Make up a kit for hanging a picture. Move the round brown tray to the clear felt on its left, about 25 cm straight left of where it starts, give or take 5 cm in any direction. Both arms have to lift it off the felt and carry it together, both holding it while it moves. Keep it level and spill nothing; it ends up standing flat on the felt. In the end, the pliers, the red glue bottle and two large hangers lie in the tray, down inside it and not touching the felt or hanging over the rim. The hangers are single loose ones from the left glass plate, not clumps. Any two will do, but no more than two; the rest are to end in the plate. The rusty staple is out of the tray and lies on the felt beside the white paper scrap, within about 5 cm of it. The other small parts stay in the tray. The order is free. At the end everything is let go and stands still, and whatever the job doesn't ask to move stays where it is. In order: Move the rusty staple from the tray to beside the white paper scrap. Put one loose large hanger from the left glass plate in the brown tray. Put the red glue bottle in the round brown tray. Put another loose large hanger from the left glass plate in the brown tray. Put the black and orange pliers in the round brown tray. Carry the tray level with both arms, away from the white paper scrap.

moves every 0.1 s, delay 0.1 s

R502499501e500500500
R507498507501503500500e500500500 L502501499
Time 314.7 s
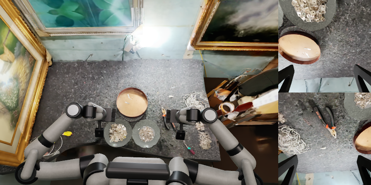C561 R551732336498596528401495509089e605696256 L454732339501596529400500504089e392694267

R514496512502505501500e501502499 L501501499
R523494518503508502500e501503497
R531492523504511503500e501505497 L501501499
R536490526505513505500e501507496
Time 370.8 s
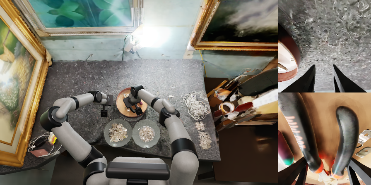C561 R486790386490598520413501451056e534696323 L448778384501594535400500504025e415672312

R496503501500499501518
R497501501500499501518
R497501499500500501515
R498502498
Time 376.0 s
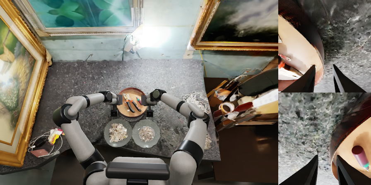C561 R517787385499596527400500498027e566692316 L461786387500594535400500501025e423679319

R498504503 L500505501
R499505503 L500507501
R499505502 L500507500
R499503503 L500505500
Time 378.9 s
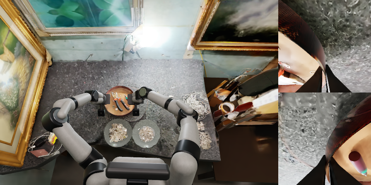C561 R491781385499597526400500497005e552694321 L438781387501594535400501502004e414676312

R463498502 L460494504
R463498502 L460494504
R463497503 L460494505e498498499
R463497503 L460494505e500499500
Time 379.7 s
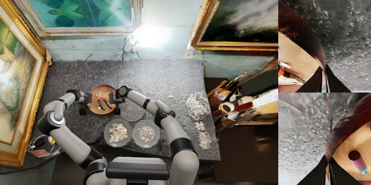C561 R462780387498596527400499499004e527697322 L409781389502593536400501502004e411678310

R481503499 L478501501
R482506502 L479503503
R483506502 L477503502
R487508498e483505495 L484506500
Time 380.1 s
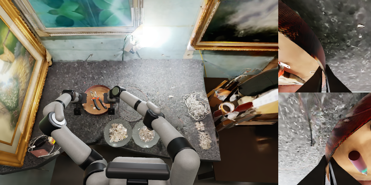C561 R455782387499596527400499499004e516697321 L402782389502593536400501501005e411682310

R492511499e493512497 L488508501
R495511500 L491508501
R498508499 L494504501
R500506500 L496503502
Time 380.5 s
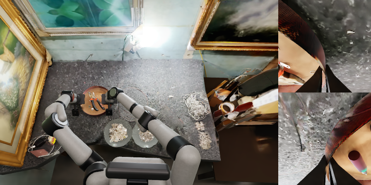C561 R452786387498596526400498498004e512700319 L399786388501594535400501501005e412685311

R501504503 L497502503
R501504503e504513499 L496502504
R502505503e504513498 L496501503
R502506503 L496501504
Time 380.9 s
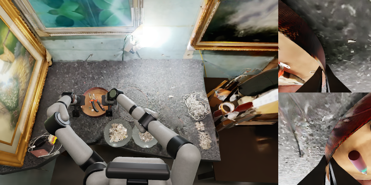C561 R452788387498596526400498498004e512703319 L399788389501594535400501501005e414686313

R501505503 L496502503e518498516
R501504502 L496501503
R500500500 L500500500500500500496
R500500500 L500500500500500500496
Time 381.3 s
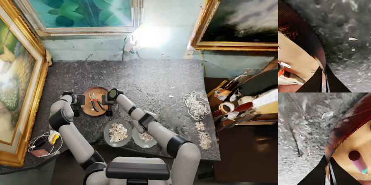C561 R452788387498596527400499499004e511705318 L399788389502593536400501501004e417685316

L500499500
hold
hold
Le495501496
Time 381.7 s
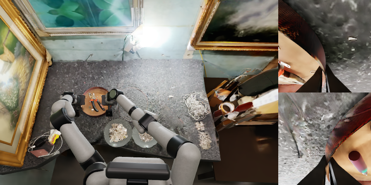C561 R452788387498596527400499499004e511705318 L399788389502593536400502501004e417685316

Le495501496
hold
hold
hold
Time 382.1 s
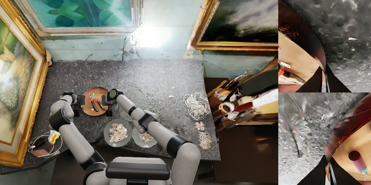C561 R452788387499596528400499499004e511705318 L399788389502593537400502501004e417685315

R500500500499500500520 L501500500499500500520
R501500500499500500520 L501500500500500500520
R498500500500501501515 L500499501500500500515
R497499500
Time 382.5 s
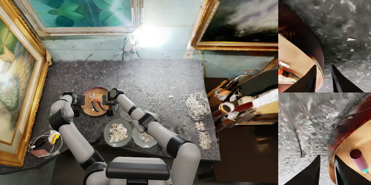C561 R453789387499596527400500498022e511705318 L399789389501593536400501501023e417685315

R499499501 L502500501
hold
hold
R500489501 L501490500
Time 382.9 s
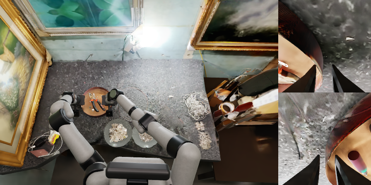C561 R453789387499596527400499499022e512704319 L398788389501593536400501500023e416684315

R500479501 L501480500
R504471504 L500470501e485480485
R507469505e527503506 L497468501e480481480
R511472500e536513506 L493470496
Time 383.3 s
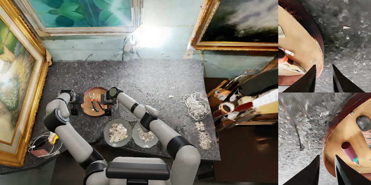C561 R452778387499596528400499498022e518702320 L399779389502593536400501501023e413678312

R515478494 L488473491
R519482490 L487474490
R520480492 L488473491e485486480
R515479492 L491475492e485490479
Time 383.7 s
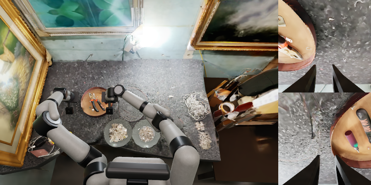C561 R458769383498596526400499499022e530705321 L393769385501594535400500501023e408672306

R513482492 L491478493
R508491494 L495488495
R505499498 L500495499
R501502498 L502500499
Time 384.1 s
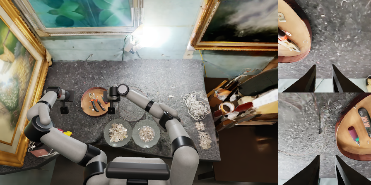C561 R460763381498596527400499499022e537705322 L390763384501593537400501500023e405669302

R501502498 L502501499
R499501498 L502501499
R499501498 L502501499
hold
hold
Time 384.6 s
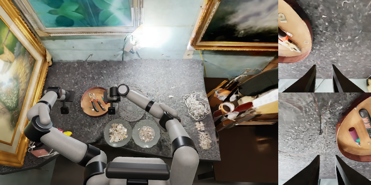C561 R460764381498596527400499499022e537705322 L391763384501593536400501500023e405669302

hold
hold
hold
hold
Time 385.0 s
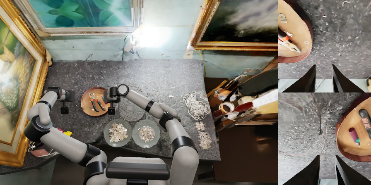C561 R460764381499596527400499499022e537705322 L391763384501593536400501501023e405669302

hold
hold
hold
hold
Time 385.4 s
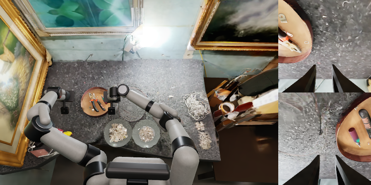C561 R460764381499596527400499499022e537705322 L391763384501593536400501501023e405669302

hold
hold
hold
hold
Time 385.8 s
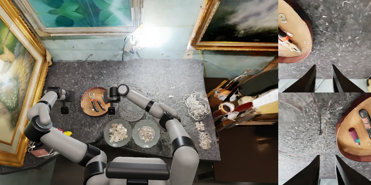C561 R460764381499596527400499499022e537705322 L391763384501593536400501501023e405669301

done
